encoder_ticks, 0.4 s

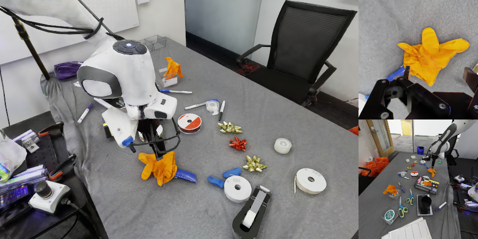R joints -14 20 -20 -131 14 150 -43, 430 -310 105, 0 0 -100, 6 100 0, 88. Camera 281 -727 624, 39 63 -68, 82 -57 -6
1885,2273,1816,555,2205,3753,1556,88

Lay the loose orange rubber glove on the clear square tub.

1879,2297,1825,561,2219,3769,1546,83
